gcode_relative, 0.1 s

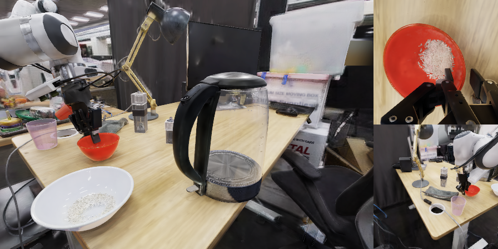R 452 48 39, -1 -29 -96, 4 96 -29, 30. Camera 126 -435 268, 85 43 -32, 46 -89 2

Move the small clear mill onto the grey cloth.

G91 G1 X0.2 Y1.6 Z5.9 A0.0 B0.0 C0.0 S29.8
